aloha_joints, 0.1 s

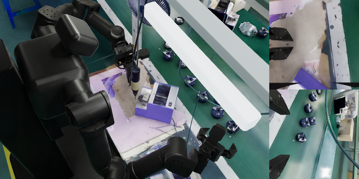R joints 2 -24 -34 -120 9 57 68, 489 -440 159, 75 32 -57, 40 -92 0, 108. L joints -63 48 -84 -119 146 25 82, 332 89 32, 4 -1 -100, -14 -99 0, 17. Camera -82 -717 1238, 28 51 -82, 88 -48 0
[-1.092, 0.837, -1.466, -2.070, 2.548, 0.437, 1.439, 0.16, 0.028, -0.418, -0.592, -2.094, 0.165, 0.991, 1.194, 1.00]

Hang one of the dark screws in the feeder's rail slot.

[-1.154, 0.834, -1.549, -2.069, 2.553, 0.393, 1.400, 0.16, 0.028, -0.418, -0.592, -2.094, 0.165, 0.991, 1.194, 1.00]
